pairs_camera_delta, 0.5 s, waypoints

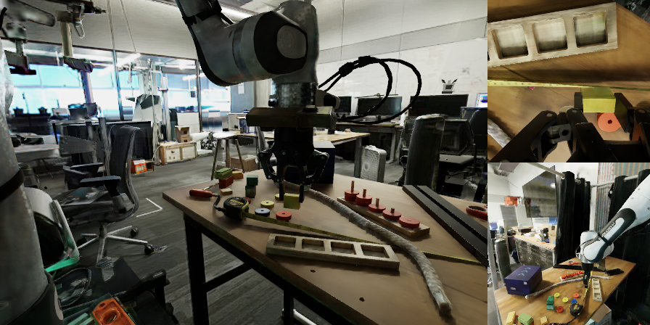R 98 67 520, 2 98 19, -92 -5 39, 31. Camera 259, -2 -98 -21

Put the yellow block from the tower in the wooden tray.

position x=+21 y=+23 z=-53 rotation rx=+1.2 ry=-6.0 rz=-1.1 grip=-31
